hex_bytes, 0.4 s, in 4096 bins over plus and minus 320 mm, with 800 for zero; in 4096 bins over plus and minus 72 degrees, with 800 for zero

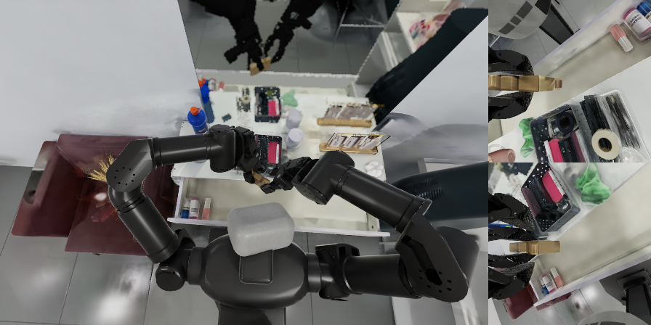R 89 826 240, -40 90 15, -56 -11 -82, 58. L 47 870 260, 23 93 -28, 55 11 83, 24. Camera 1018, 0 93 36, 100 0 0

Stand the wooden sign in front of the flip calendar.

7FF8028648008008005EC800800800800800800FFF
